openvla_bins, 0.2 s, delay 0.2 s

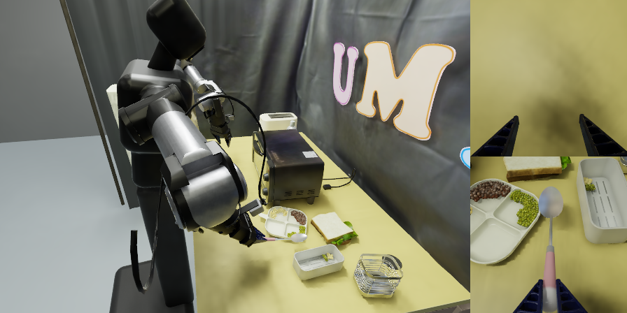R 96 271 817, 76 42 49, 26 51 -82, 14. L -59 -69 1346, 22 68 70, 78 31 -55, 60. Camera 728, -1 -87 -50

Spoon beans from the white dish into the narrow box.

127 143 131 131 134 116 0 128 128 128 128 128 128 148
